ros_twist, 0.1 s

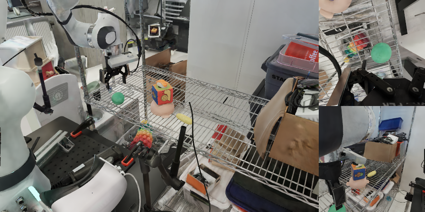R 587 223 105, 0 0 -100, -96 27 0, 88. Camera -96 -539 655, 67 49 -56, 59 -81 0

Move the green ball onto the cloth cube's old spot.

twist: {linear: {x: 0.008, y: 0.005, z: -0.110}, angular: {x: 0.00, y: 0.00, z: 0.00}}
gripper: {position: 0.089}
